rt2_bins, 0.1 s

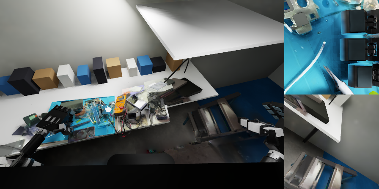R 296 -490 269, 62 20 -76, -18 98 11, 114, tips -112 -40 144, -161 -174 131, -136 -196 130, -110 -215 123. L 395 449 4, -7 4 -100, 91 40 -4, 7, tips -111 73 124, -92 90 116, -63 101 115, -40 119 109. Base. Camera 44 4 760, 63 -2 -78, -2 -100 1

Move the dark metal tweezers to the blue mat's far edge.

0 128 128 128 128 128 128 0 128 128 128 128 128 128 128 128 128 128 128 128 128 128 130 128 128 128 240 128 128 128 128 128 128 128 128 128 128 128 128 128 128 128
